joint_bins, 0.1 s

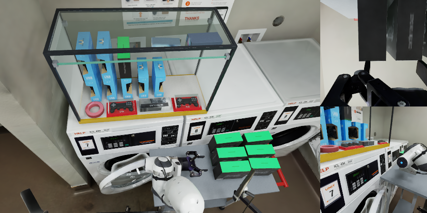R joints 64 -24 -81 -152 -114 88 142, 383 -360 -66, 5 -99 -15, 100 5 0, 74. Camera 4 -12 1028, 58 -8 -81, -5 -100 7

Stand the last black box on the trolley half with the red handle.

128 128 137 129 133 124 125 214
